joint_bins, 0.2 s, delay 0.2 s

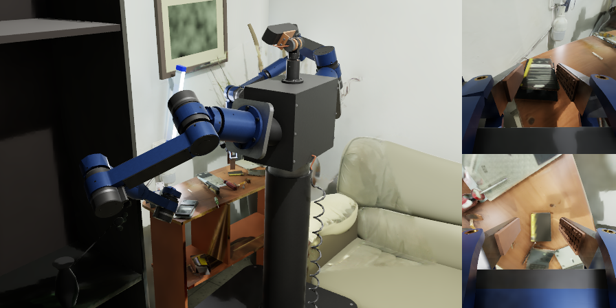R joints -8 41 -108 -92 -69 -153, 388 -272 48, 0 0 -100, 72 -69 0, 58. L joints 53 48 -105 48 44 -119, 441 137 28, 72 -53 -45, -58 -81 1, 48. Camera -809 1382 844, 55 -76 -34, -81 -59 0

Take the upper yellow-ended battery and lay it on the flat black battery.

128 128 128 129 128 127 196 128 129 127 126 131 133 214
